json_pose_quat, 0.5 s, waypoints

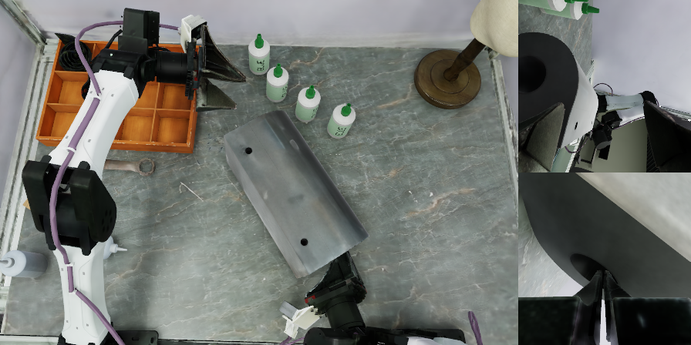R 181 -156 86, 88 20 -44, 29 50 81, 0. L 487 51 199, 3 -97 -25, 10 -24 96, 84. Camera 116 2 866, 29 0 -96, -1 -100 0
{"right": {"position": [0.181, -0.156, 0.086], "rotation": [0.412, 0.372, 0.762, 0.333], "gripper": 0.000}, "left": {"position": [0.487, 0.051, 0.199], "rotation": [0.613, 0.788, 0.049, -0.017], "gripper": 0.084}}

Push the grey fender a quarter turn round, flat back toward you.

{"right": {"position": [0.178, -0.169, 0.052], "rotation": [0.465, 0.350, 0.753, 0.307]}, "left": {"position": [0.481, 0.031, 0.127], "rotation": [0.624, 0.778, 0.053, -0.049], "gripper": 0.085}}
